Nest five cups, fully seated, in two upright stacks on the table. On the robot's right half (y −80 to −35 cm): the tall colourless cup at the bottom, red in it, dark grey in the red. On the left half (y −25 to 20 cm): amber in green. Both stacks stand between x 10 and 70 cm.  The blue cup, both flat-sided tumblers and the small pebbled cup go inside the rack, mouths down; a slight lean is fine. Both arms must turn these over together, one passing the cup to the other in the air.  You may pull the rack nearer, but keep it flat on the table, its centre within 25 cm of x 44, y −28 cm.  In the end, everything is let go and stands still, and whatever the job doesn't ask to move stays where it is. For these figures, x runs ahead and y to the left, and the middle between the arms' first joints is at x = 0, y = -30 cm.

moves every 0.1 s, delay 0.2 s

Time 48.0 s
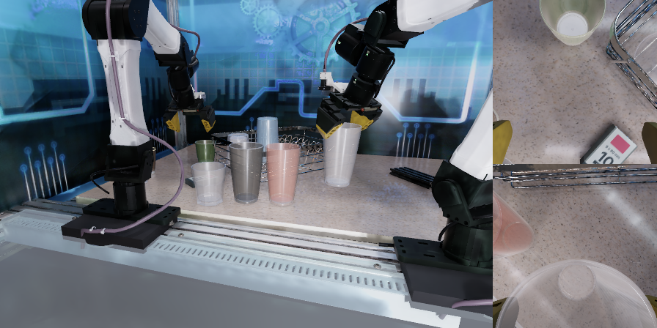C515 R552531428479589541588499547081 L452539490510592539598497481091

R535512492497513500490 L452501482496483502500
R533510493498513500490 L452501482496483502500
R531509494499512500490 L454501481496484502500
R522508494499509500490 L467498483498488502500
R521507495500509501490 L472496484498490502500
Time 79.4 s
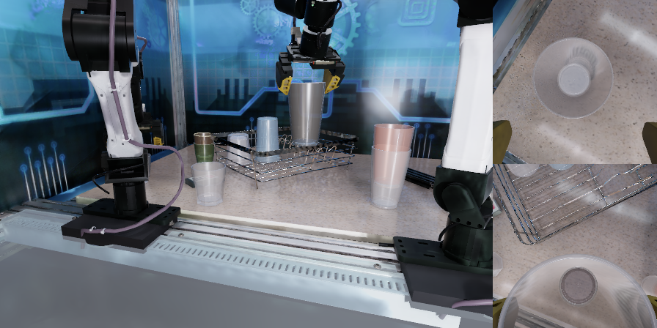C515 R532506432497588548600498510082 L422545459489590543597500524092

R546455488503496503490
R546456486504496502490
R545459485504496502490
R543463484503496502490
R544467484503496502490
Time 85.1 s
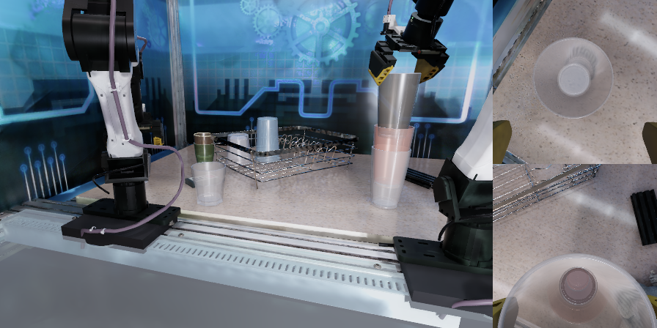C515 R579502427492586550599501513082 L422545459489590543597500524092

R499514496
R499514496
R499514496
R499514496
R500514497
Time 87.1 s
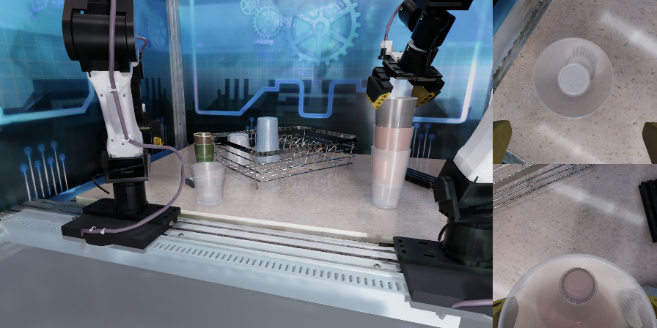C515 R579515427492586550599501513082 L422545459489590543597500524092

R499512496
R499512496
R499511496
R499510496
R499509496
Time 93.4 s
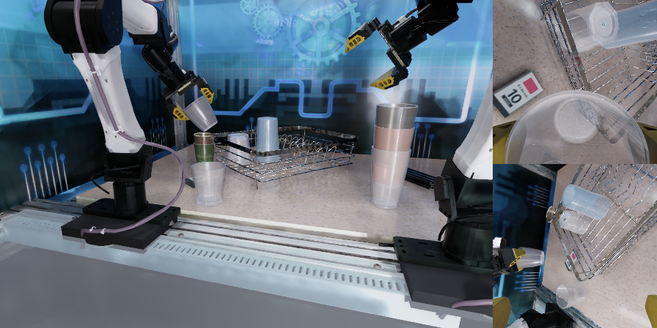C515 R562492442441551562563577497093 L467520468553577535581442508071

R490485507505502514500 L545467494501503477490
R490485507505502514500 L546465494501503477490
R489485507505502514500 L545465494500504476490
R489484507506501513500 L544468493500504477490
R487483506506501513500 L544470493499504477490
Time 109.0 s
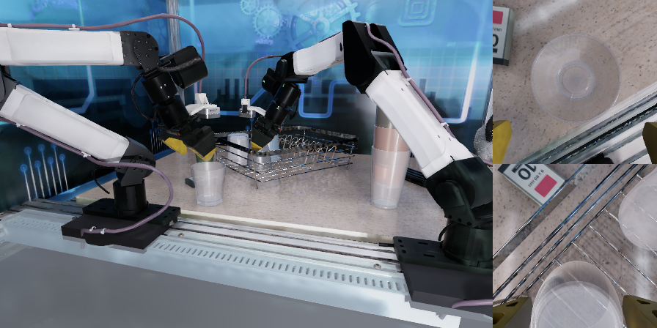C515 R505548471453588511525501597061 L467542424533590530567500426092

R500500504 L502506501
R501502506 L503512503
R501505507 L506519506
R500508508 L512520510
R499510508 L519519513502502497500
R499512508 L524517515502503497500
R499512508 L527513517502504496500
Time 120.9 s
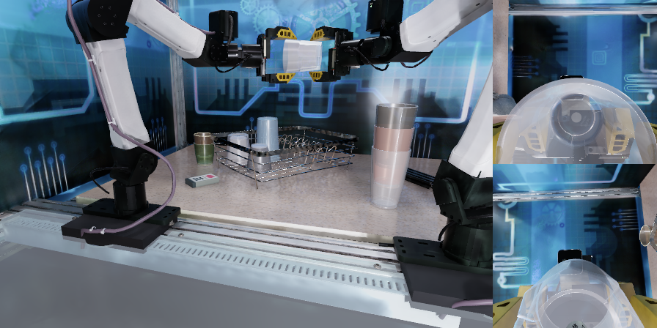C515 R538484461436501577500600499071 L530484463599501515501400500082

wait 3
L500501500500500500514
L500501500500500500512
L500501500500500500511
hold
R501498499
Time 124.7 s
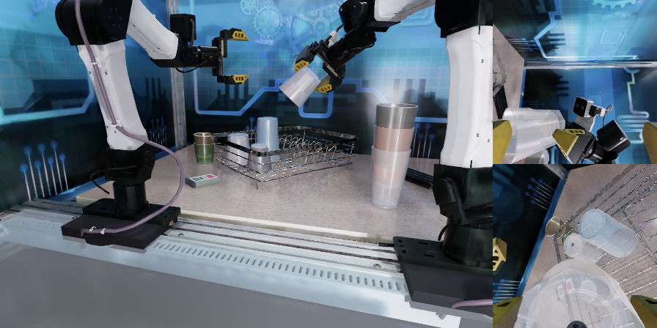C515 R537500474441555559577562518071 L499484485591500541501400499092

R496538502494491470490
R497538501493491470490
R498538501493491470490
R499539500493491470490
R499541500493492470490
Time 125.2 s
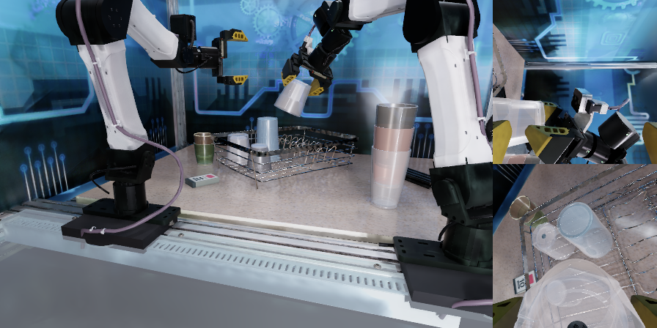C515 R532507480456572554590534528071 L499484486591500541501400499092

R501548498492493471490
R502553498492493473490
R506559494492496480490
R508558493493498487490
R509547493494499492490
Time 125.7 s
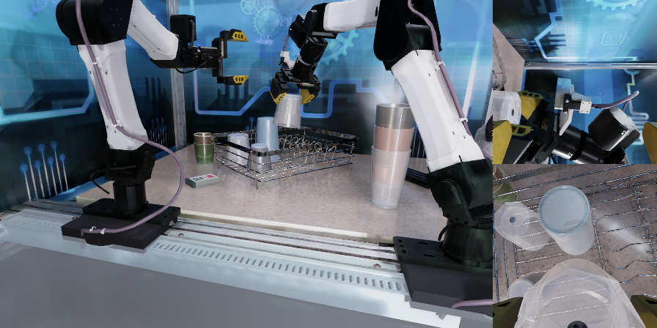C515 R528519484476583550592504538071 L499484486591500541500400500092

R506537495497500496490
R503524499
R503523499
R504518497
R503511497
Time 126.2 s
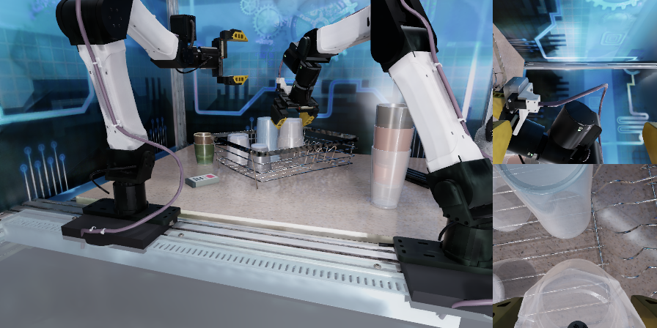C515 R530535482481587545592500539071 L499484486591500541500400500092

R504509496
R504510495
R505510494
R505510493
R505511493
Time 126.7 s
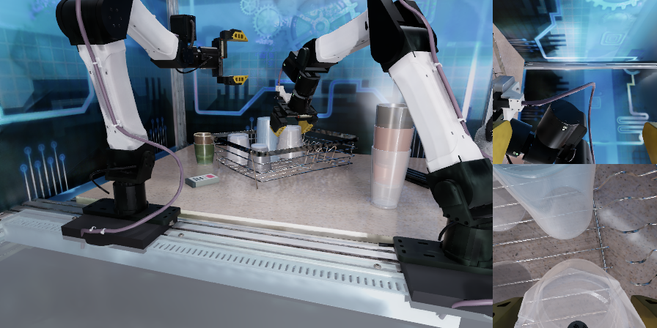C515 R529540483481587546592500539071 L499484486591500541500400500092

R505508493
R505505493
R506503493
R506504492
R506504491497500498490
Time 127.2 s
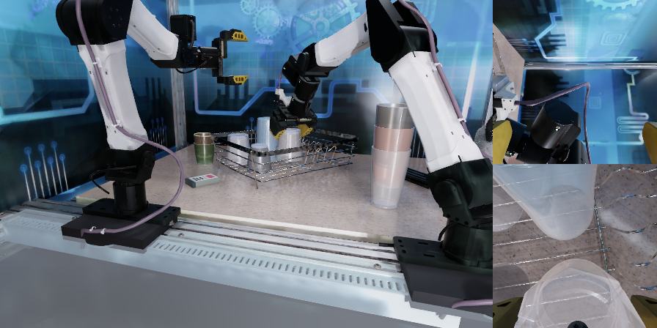C515 R529542483480586547592500539071 L499484486591500541500400500092

R506504491497500498490
R506502492
R505500493
R504497495
R503495496
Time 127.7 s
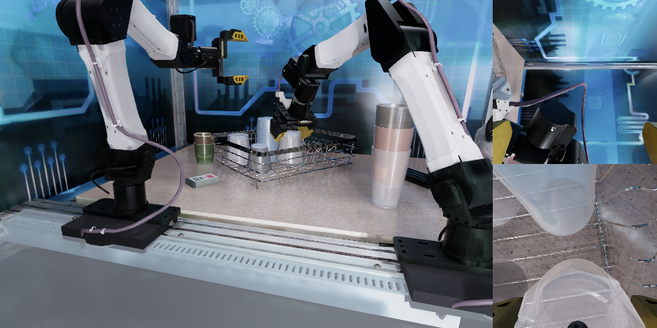C515 R530544482481587545592500539071 L499484486591500541500400500092

R502496497
R501499497
R501502498
R501503498
R500502500
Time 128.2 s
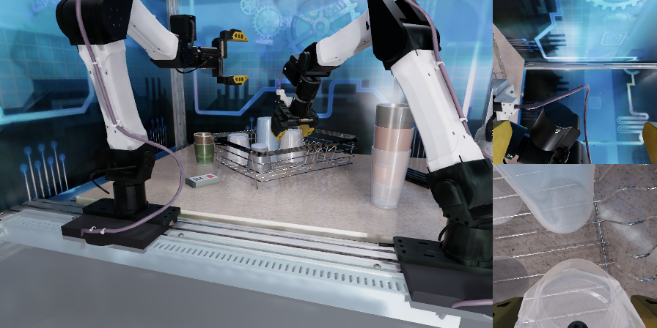C515 R530542481481587545592499539071 L499484486591500541500400500092

hold
hold
R500505500501501500490
R501509500503501501490
R501512500504500501490
R500509504506500502490
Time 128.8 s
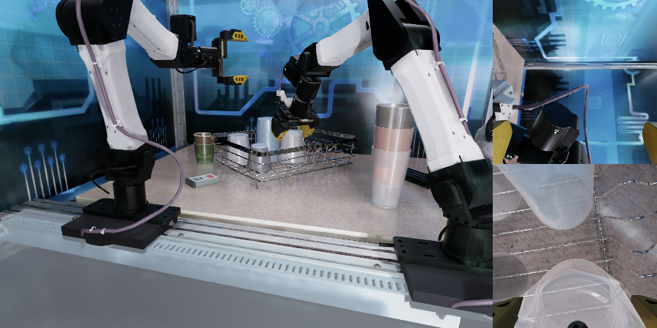C515 R531544480483588544592499539071 L499484486591500541500400500092

R496501510509500503490
R496500511509500503490
R496499510507500502490
R497499509506500502490
R496499509505500502490
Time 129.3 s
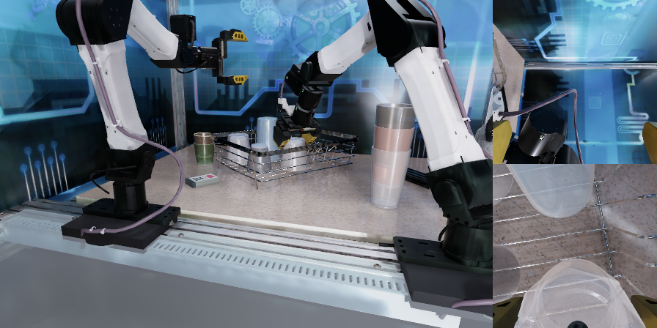C515 R532548479482587546592498539071 L499484486591500541500400500092

R497499509505501502490
R496499509504501502490
R496499509504501502490
R497499509504501502517
R497499509504501501517
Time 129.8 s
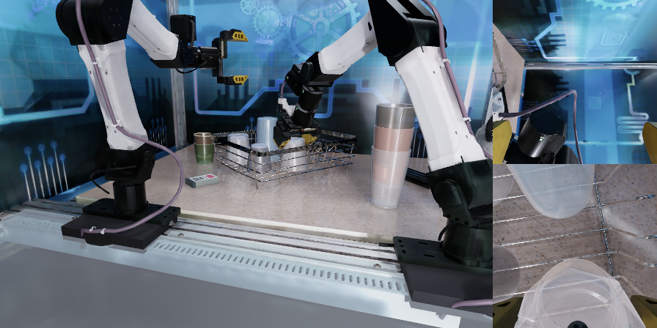C515 R532548479482587546592498539071 L499484486591500541500400500092

R497499507503500501515
R499503501
R501506496
R502507495497500499500
R501507495497500499500
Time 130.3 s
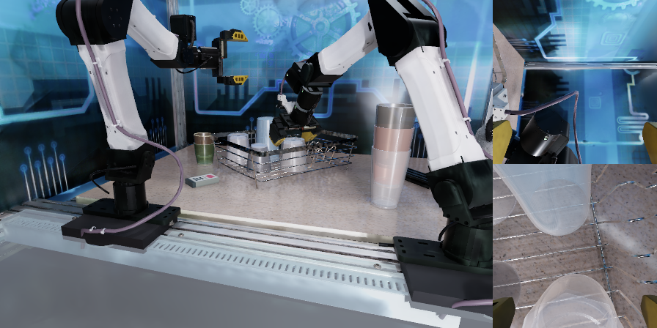C515 R531546482481583552592497538087 L499484486591500541500400500092

R502507495497500499500
R502502494497500499500
R502496493497500499500
R503489492497500499500
R503480492
R503466490
R503451490
R505440485
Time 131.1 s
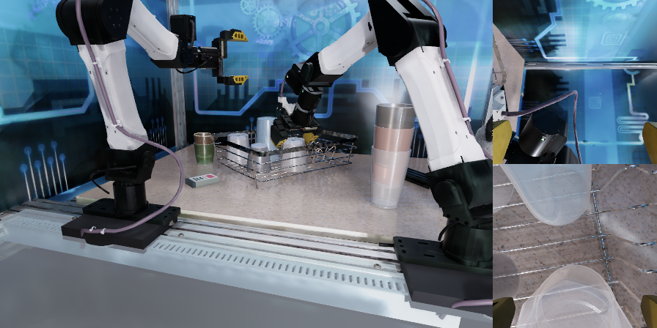C515 R531547480482585549592497538087 L499484486591500541500400500092

R507433480
R507442480
R506454481
R504472486
R502483490
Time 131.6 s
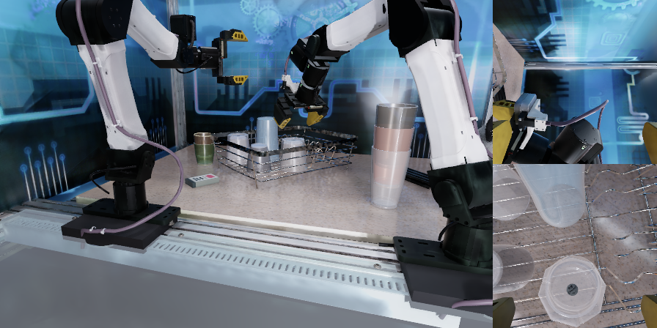C515 R533530476481584551592497538087 L499484486591500541500400500092

R501487493
R500485495
R499484497
R499484497
R499484498
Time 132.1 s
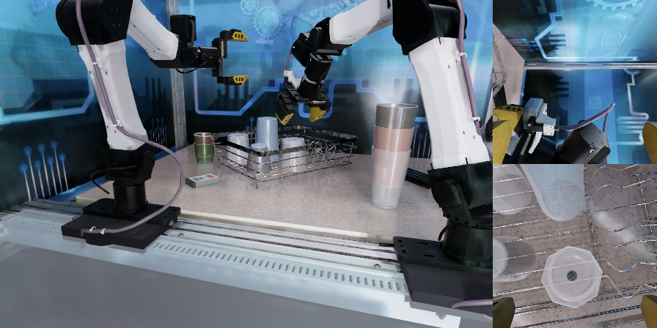C515 R534529474482586549592497539087 L499484486591500541500400500092

R499487498
R499491499
R498497499
R498501500
R499503500
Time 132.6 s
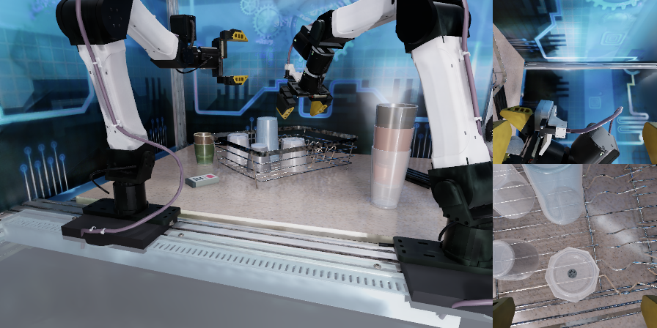C515 R534524473481584550592498538087 L499484486591500541500400500092

R500503501
R500502501
R500503501
R500502501
R500502501
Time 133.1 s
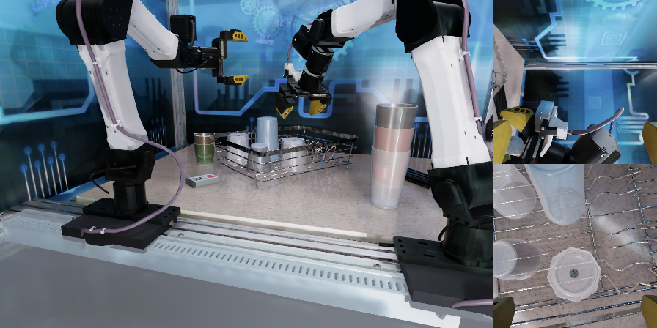C515 R534524473481584550592498538087 L499484486591500541500400500092

R500502501
R500502501
R500502501
R500502501
R500502501
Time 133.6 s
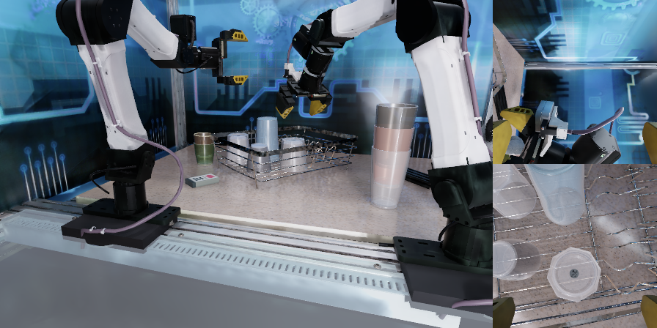C515 R534524473481584550592498538087 L499484486591500541500400500092

R500502501
R500502501
R500502500
R500502500
R500502500
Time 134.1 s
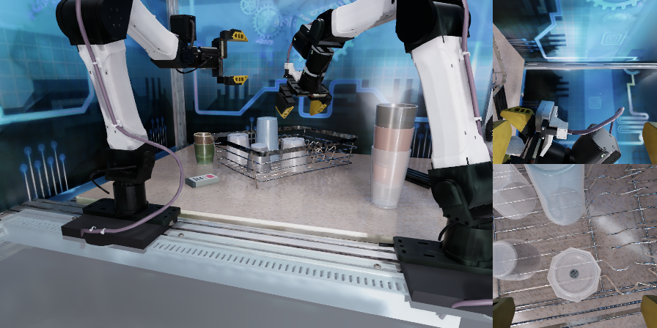C515 R534524473481584550592498538087 L499484486591500541500400500092

R500502500
R500502500
R500502500
R500502500
R500502500
R500502500
R500502500
done
